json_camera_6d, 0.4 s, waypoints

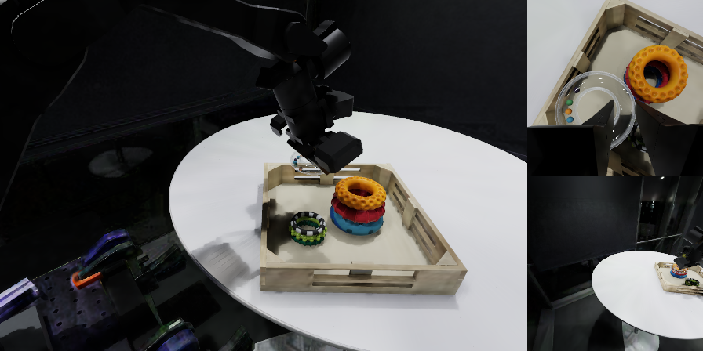R 105 -18 526, 39 68 62, 45 45 -77, 19. Camera 367, -1 -85 -52
{"arm": {"position": [0.105, -0.018, 0.526], "rotation": [0.807, -0.577, 0.130, 0.448, 0.454, -0.770], "gripper": 0.019}}

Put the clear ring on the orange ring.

{"arm": {"position": [0.174, -0.001, 0.464], "rotation": [0.818, -0.564, 0.111, 0.422, 0.458, -0.783], "gripper": 0.008}}
